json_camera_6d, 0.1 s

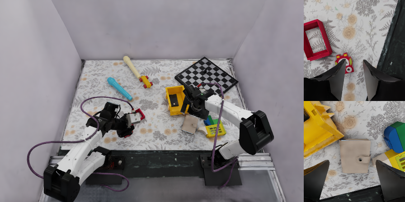R 236 78 974, 14 19 97, 93 30 -20, 92. L -113 153 901, 67 21 71, 27 82 -50, 35. Camera 953, -1 -53 -85
{"right": {"position": [0.236, 0.078, 0.974], "rotation": [0.330, -0.935, 0.130, 0.933, 0.302, -0.195], "gripper": 0.092}, "left": {"position": [-0.113, 0.153, 0.901], "rotation": [0.688, -0.528, -0.498, 0.270, 0.823, -0.499], "gripper": 0.035}}

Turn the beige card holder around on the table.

{"right": {"position": [0.236, 0.078, 0.974], "rotation": [0.330, -0.935, 0.130, 0.933, 0.302, -0.196], "gripper": 0.092}, "left": {"position": [-0.107, 0.159, 0.893], "rotation": [0.716, -0.488, -0.498, 0.211, 0.833, -0.512], "gripper": 0.034}}
